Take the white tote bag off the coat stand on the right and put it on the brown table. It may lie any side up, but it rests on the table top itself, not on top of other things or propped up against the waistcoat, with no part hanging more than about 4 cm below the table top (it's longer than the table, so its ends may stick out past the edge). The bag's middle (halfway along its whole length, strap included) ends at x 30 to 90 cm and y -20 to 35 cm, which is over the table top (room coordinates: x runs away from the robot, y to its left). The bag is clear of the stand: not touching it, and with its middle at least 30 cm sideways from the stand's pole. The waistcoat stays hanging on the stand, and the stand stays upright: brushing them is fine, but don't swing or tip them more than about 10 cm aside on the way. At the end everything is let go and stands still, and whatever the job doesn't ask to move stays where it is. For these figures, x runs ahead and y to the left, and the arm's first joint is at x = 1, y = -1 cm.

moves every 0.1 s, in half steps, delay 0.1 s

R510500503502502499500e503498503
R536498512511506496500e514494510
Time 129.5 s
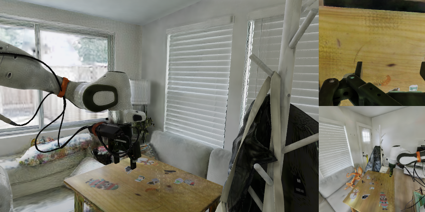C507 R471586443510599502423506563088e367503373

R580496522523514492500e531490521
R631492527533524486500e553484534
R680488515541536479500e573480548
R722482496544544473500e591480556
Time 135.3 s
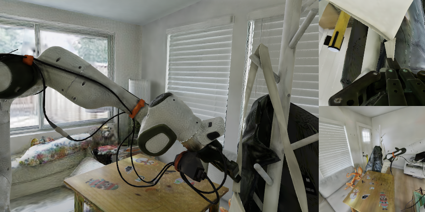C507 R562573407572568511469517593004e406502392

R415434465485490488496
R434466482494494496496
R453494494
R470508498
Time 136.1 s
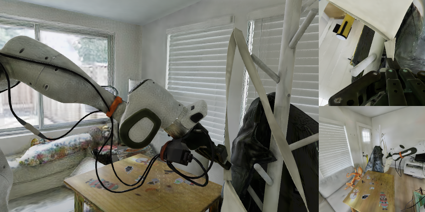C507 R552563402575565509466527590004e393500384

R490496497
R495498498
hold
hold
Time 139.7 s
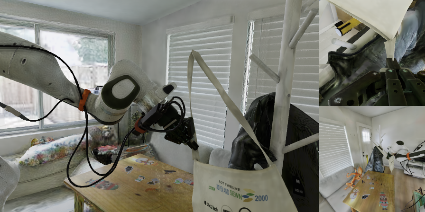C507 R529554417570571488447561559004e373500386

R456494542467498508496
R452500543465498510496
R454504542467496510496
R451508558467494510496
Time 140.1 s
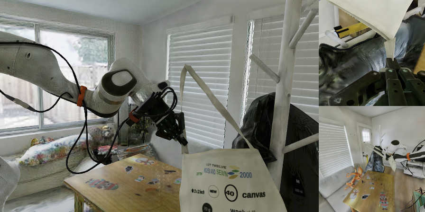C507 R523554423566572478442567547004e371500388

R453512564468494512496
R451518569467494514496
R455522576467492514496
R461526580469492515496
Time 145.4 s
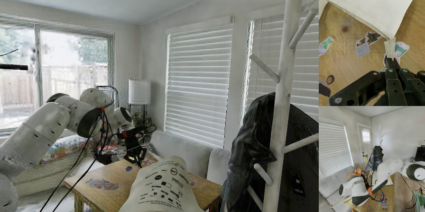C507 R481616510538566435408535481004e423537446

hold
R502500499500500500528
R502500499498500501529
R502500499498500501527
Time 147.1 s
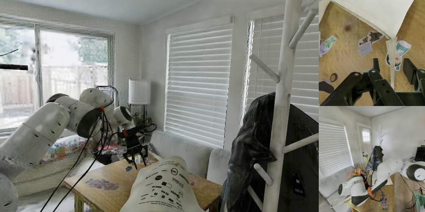C507 R481613512539566436408535481048e422537446

R489340504498500501517
R490330497498502501509
R493378492
R495430491
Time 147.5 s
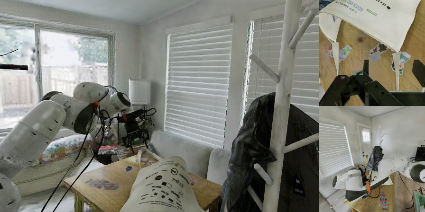C507 R480592514539566436409536480070e418535447

R497476491
R498500490
R497504491
R495502491
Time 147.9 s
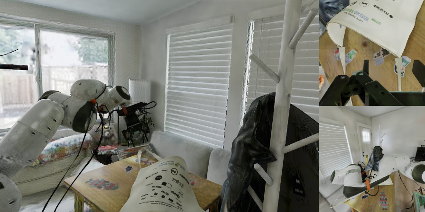C507 R481586513539566436409536481070e416534447

R494502494
R495500498
R496500499
hold
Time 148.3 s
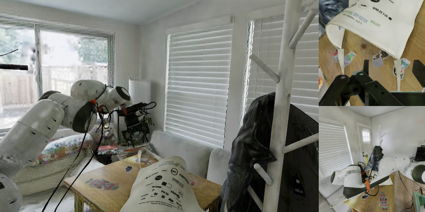C507 R480586512539565434409535480070e416535448

hold
hold
hold
hold
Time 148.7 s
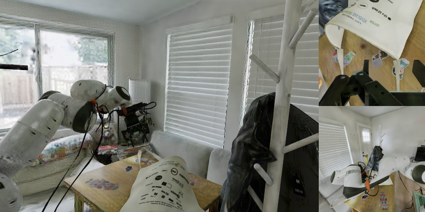C507 R480586512538565435408535481070e416535448

hold
hold
hold
hold
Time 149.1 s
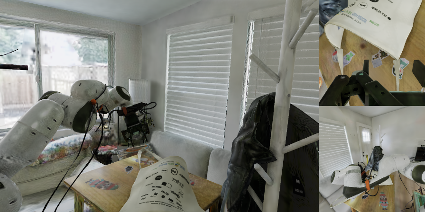C507 R480586513538565435408535481070e416535448

hold
hold
hold
hold
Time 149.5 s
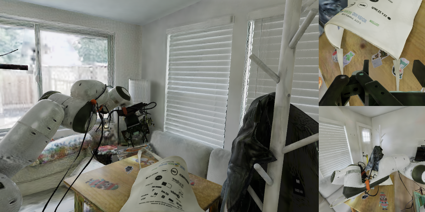C507 R480586513538565435408535481070e416535448

hold
hold
hold
hold
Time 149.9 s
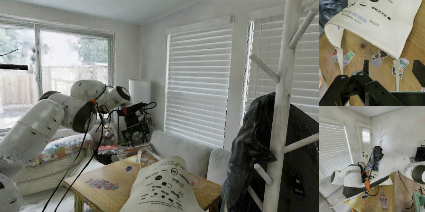C507 R480586513538565435408535481070e416535448

done
